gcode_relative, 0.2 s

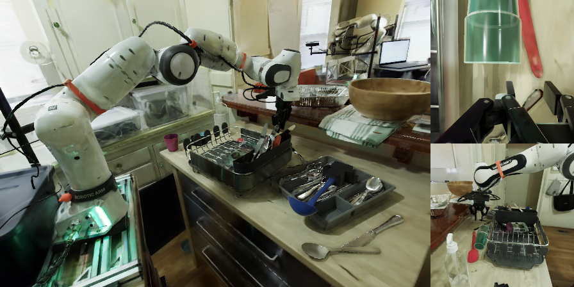R 781 107 118, -1 16 -99, 92 38 5, 36. Camera 179 -651 515, 30 85 -43, 92 -38 -10

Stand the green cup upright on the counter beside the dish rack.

G91 G1 X-0.8 Y0.4 Z-15.2
